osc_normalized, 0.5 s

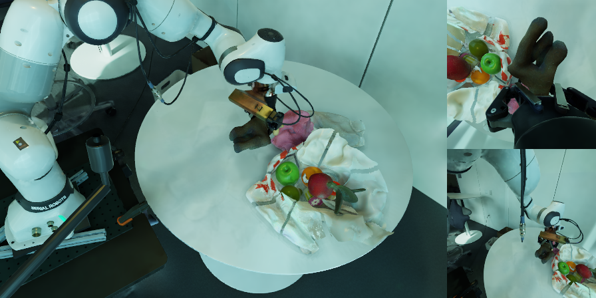R 660 -27 145, 1 -2 -100, -34 94 -3, 68. Camera 172 -672 999, 30 56 -77, 88 -47 0

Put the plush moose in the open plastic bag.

[0.057, -0.378, 0.008, -0.007, -0.002, 0.021, 0.33]
